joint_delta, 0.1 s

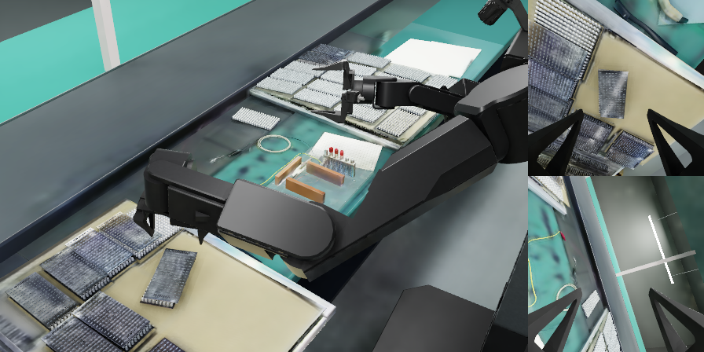R joints -14 24 30 -113 38 16 25, 469 -100 217, 93 36 -5, 18 -33 93, 99. L joints 56 -46 -39 52 54 -74 -84, 505 423 148, 9 -5 -99, -93 -37 -7, 93. Camera -34 1019 892, 40 -69 -61, -86 -50 0

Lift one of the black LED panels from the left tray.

R479504519515524499478501 L571528404389446439569499
